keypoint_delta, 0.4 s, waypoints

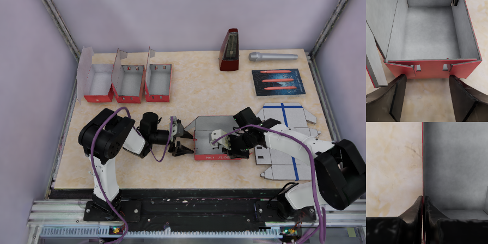R 151 921 361, -52 85 -1, 0 1 100, 2. L -2 932 419, 98 21 -1, -1 -1 -100, 57. Camera 969, -3 87 49, 100 4 0

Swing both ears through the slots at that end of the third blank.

R499499501498500504498500495 L503499498499498499503498490
